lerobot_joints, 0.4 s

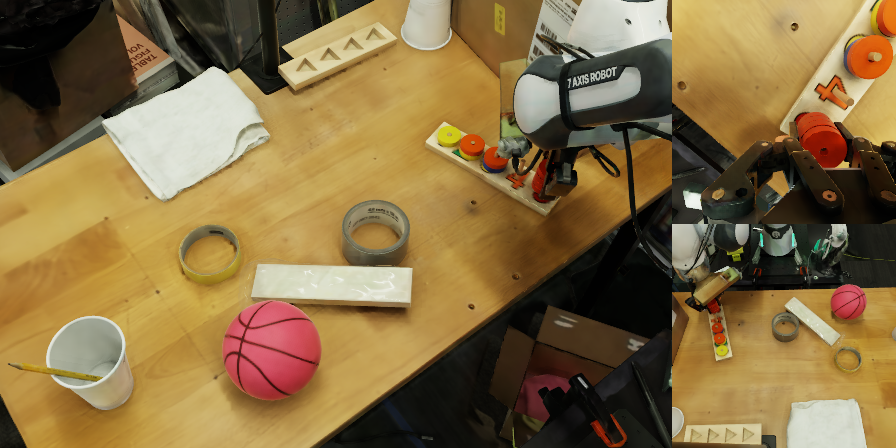R joints -16 3 -10 -138 1 142 104, 449 -211 39, 1 1 -100, 75 -66 0, 36. Camera 95 401 876, 46 -32 -83, -57 -82 0
{"j1.pos": -15.5, "j2.pos": 3.1, "j3.pos": -10.0, "j4.pos": -138.0, "j5.pos": 1.3, "j6.pos": 141.6, "j7.pos": 104.3, "grip.pos": 43}

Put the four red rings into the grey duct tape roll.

{"j1.pos": -15.3, "j2.pos": -4.4, "j3.pos": -9.6, "j4.pos": -135.0, "j5.pos": -1.2, "j6.pos": 130.8, "j7.pos": 106.8, "grip.pos": 0}
